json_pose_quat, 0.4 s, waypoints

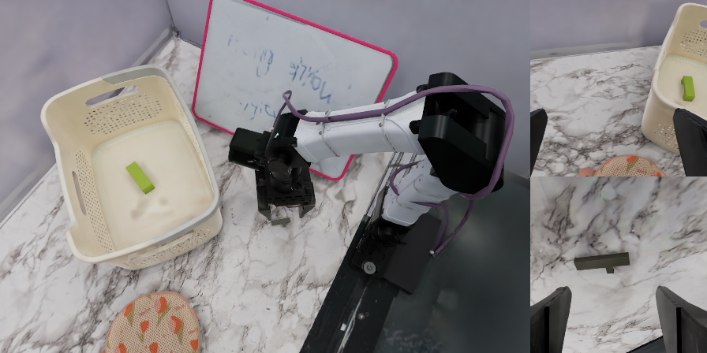R 207 -231 44, -3 0 -100, -82 -57 3, 63. L 311 184 381, 96 -28 -6, -27 -96 11, 92. Camera 136 -8 754, 19 -35 -92, -87 -49 1
{"right": {"position": [0.207, -0.231, 0.044], "rotation": [0.008, 0.886, -0.463, -0.013], "gripper": 0.063}, "left": {"position": [0.311, 0.184, 0.381], "rotation": [0.134, 0.724, -0.061, 0.674], "gripper": 0.092}}

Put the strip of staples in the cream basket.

{"right": {"position": [0.214, -0.226, 0.008], "rotation": [0.004, 0.894, -0.449, -0.007], "gripper": 0.065}}
